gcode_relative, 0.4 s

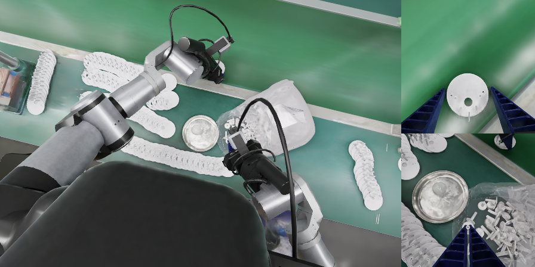R 262 -120 75, 47 48 -75, 71 -70 0, 5. L 536 -19 10, 44 -38 -82, -66 -75 -1, 73. Camera 160 -41 859, 13 3 -99, 23 -97 0

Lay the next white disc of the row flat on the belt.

T1 G91 G1 X0.0 Y0.0 Z0.0 A0.0 B0.0 C0.0 S0.0
T2 G91 G1 X-7.5 Y4.9 Z25.0 A0.9 B1.1 C-4.6 S73.3
